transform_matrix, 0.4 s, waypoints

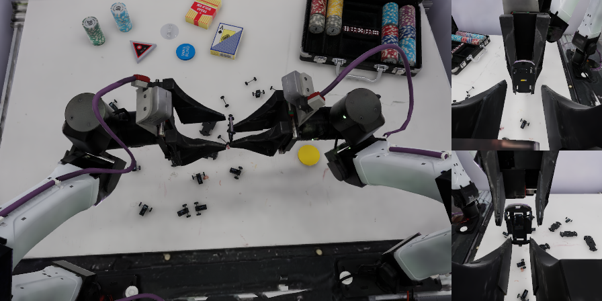R 243 -8 210, -2 99 12, 100 2 -1, 27. L 242 25 237, 1 -100 7, -100 -1 1, 47. Camera -24 28 803, 37 -2 -93, -7 -100 0
right matrix: 0.009 1.000 -0.021 0.243 -0.117 0.022 0.993 -0.008 0.993 -0.006 0.117 0.210; gripper: 0.027
left matrix: 0.009 -1.000 0.011 0.242 0.069 -0.010 -0.998 0.025 0.998 0.009 0.069 0.237; gripper: 0.047

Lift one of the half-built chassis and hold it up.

right matrix: 0.003 1.000 -0.022 0.242 -0.116 0.023 0.993 -0.008 0.993 -0.001 0.116 0.210; gripper: 0.016
left matrix: 0.007 -1.000 0.020 0.243 0.063 -0.020 -0.998 0.025 0.998 0.008 0.063 0.234
